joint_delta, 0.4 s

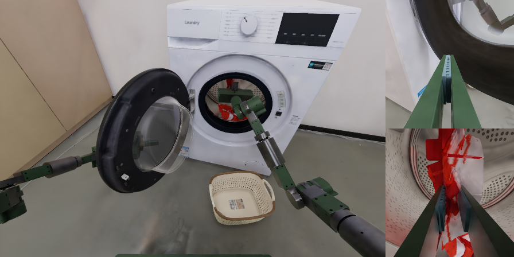R joints 148 -91 -113 -68 -22 50 37, 902 -204 510, 99 -11 -13, -11 -99 0, 15. L joints -131 -63 162 -46 13 -68 -53, 690 190 314, 12 -99 0, -99 -12 0, 0. Torso joints 155. Base. Camera 139 -2 893, 75 1 -66, 0 -100 0

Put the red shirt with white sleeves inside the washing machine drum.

R535485526653486407513485 L500500500500500500500501 B500500500
